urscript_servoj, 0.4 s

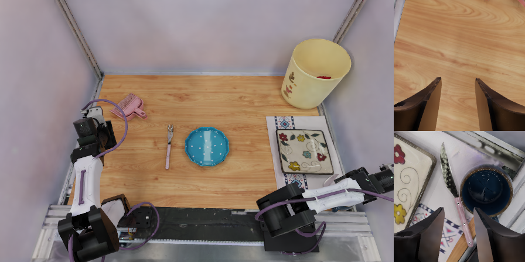R joints -72 53 37 -40 -15 -1, 104 -498 116, 40 -44 -80, -87 -44 -20, 39. L joints 20 56 39 -24 4 3, 271 389 146, 73 19 -66, 25 -97 0, 42. Camera -166 12 966, 51 3 -86, 2 -100 -2
servoj([-1.2565, 0.9231, 0.6536, -0.7052, -0.2588, -0.0175]) # right
rq_move(143) # right
servoj([0.3417, 0.9729, 0.6758, -0.4117, 0.0719, 0.0572]) # left
rq_move(135) # left

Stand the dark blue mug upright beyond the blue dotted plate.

servoj([-1.2262, 0.9893, 0.4829, -0.3802, -0.2494, 0.0131]) # right
rq_move(142) # right
